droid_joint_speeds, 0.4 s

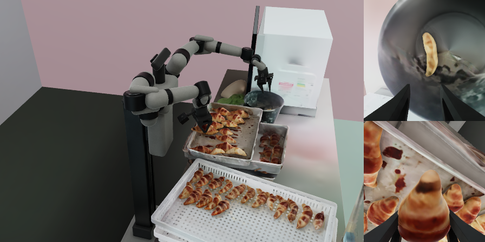R joints -99 77 -75 -130 -37 -74 -40, 285 -130 331, 9 13 -99, -55 83 6, 45. L joints -59 80 -46 -94 7 1 -67, 535 391 281, 30 -15 -94, -95 -3 -30, 34. Torso joints 707. Base. Camera 568 -1492 1318, -23 79 -56, 96 27 0

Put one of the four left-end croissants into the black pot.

[-0.14, -0.04, -0.08, 0.05, -0.03, 0.00, 0.08, 0.52, -0.01, 0.01, 0.01, 0.00, 0.00, 0.00, -0.01, 0.61, 0.000, 0.000, 0.000, 0.000]
